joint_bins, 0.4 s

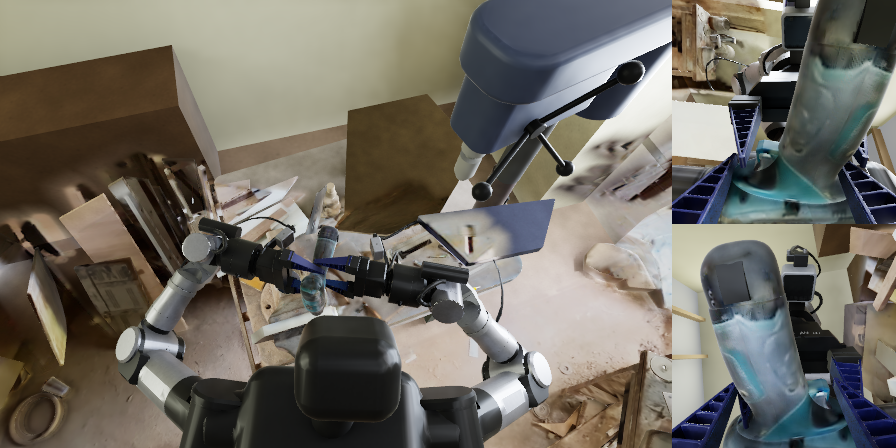R joints -31 -50 11 -134 -105 39 -23, 308 39 367, 23 97 0, -12 3 -99, 85. L joints -38 56 -13 -104 147 72 59, 289 35 356, -22 -98 -1, 15 -4 99, 87. Camera -28 -19 1212, 48 2 -88, 3 -100 -1

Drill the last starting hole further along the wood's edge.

133 121 119 121 126 126 134 211 125 130 129 127 129 127 124 177
